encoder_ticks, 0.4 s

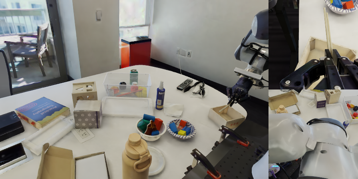R joints -54 65 -16 -72 33 87 10, 307 -429 121, 3 77 -64, 100 -3 2, 9. Camera 40 528 644, 66 -59 -48, -66 -75 3
1432,2793,1871,1228,2427,3036,2165,9

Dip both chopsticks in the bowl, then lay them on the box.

1428,2823,1872,1266,2428,3030,2177,0
